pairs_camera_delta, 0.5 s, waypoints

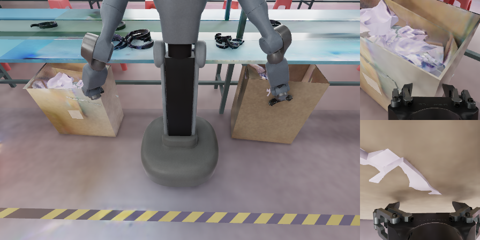R 726 -119 1348, 47 24 85, 87 -27 -41, 103. L -597 -188 1335, -33 -4 94, 86 -41 29, 61. Camera 554, 0 -71 -71

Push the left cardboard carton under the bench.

R: position x=-3 y=+13 z=-3 rotation rx=-0.9 ry=+1.8 rz=-0.2 | L: position x=+0 y=+0 z=+0 rotation rx=-0.1 ry=+0.0 rz=-0.1 grip=-1
